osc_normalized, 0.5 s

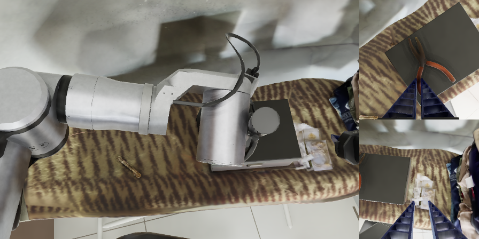R 426 -303 176, 55 21 -81, 36 -93 1, 27. L 421 -74 126, 38 -13 -92, -34 -94 0, 9. Camera 139 -8 781, 41 6 -91, 15 -99 0

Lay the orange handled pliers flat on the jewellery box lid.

[0.000, 0.000, 0.000, 0.000, 0.000, 0.000, 0.50, 0.038, -0.153, -0.150, 0.001, 0.003, -0.201, 1.00]
